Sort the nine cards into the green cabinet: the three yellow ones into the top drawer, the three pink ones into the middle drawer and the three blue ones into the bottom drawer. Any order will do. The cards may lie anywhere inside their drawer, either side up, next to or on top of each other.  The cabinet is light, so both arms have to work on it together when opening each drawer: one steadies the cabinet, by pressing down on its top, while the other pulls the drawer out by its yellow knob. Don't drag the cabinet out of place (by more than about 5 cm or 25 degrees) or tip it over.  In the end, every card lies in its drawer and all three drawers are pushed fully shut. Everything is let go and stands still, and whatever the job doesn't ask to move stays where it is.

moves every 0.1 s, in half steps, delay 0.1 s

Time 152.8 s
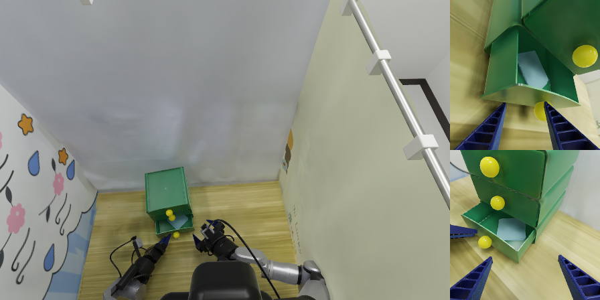C560 R471810327437546563570498571086e575764264 L429832324536544582563424513051e381754224

R561512492 L491500549
R533506495e523496474 L489500549
R504500496e502506484 L489502551
R494496497 L490500543
R494496497 L493498531
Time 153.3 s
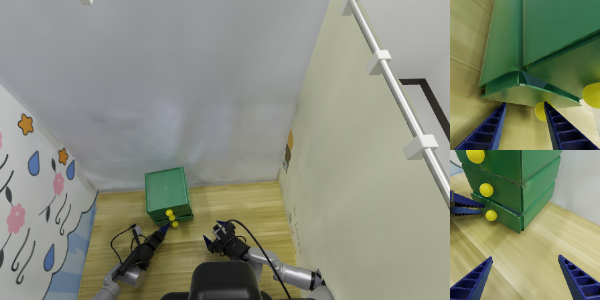C560 R481812326436546562570499572086e584762259 L426832337536544582564424513051e381755234

R494496497 L501496490
R496498498 L508488459
L508488434
L506480434
L502480442
